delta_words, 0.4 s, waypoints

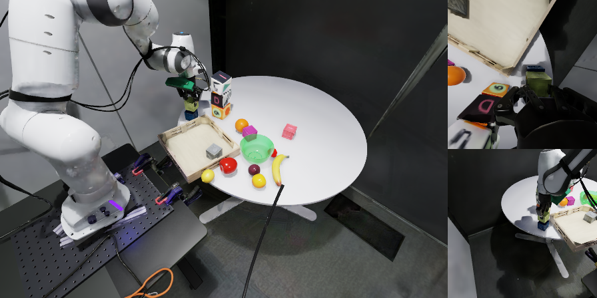R -176 658 913, -1 100 0, -92 -1 38, 46. Camera 758, 0 75 67, 100 0 0

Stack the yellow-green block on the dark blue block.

R left 5 down 5 away 3 tipright 1 close 41
